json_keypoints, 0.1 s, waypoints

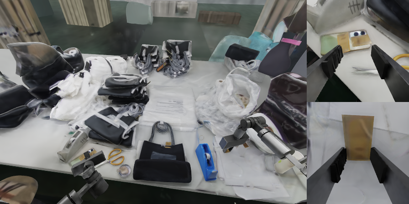R 588 -527 12, 0 0 -100, 25 -97 0, 38. L 495 395 86, 58 38 -72, 54 -84 0, 48. Base. Camera 60 -2 966, 73 0 -68, 0 -100 0
{"right": {"points": [588.0, -527.1, 132.3, 580.9, -498.8, 12.3, 595.4, -554.8, 12.2]}, "left": {"points": [425.0, 349.7, 172.8, 513.1, 366.3, 86.1, 476.3, 423.2, 86.2]}, "base": [0.0, 0.0, 0.000]}

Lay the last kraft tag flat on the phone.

{"right": {"points": [588.7, -527.3, 131.9, 582.9, -503.0, 12.0, 594.8, -550.5, 11.8]}, "left": {"points": [425.1, 349.6, 172.7, 513.3, 366.3, 86.1, 476.2, 423.5, 86.2]}, "base": [-0.1, 0.0, 0.001]}
